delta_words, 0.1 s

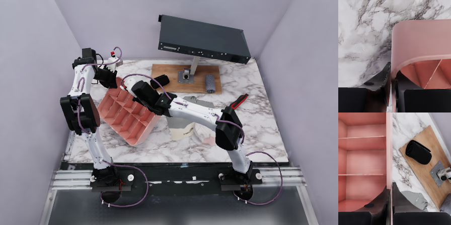R -108 747 516, -41 55 73, 58 -46 67, 2. L -281 789 616, 50 77 39, 71 -10 -70, 2. Camera 936, 0 87 49, 100 0 0

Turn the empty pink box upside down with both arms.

R left 10 up 35 away 14 tipaway 9 ccw 5 tipright 8 close 2 L left 18 up 34 near 3 tipaway 9 ccw 7 tipright 7 close 2
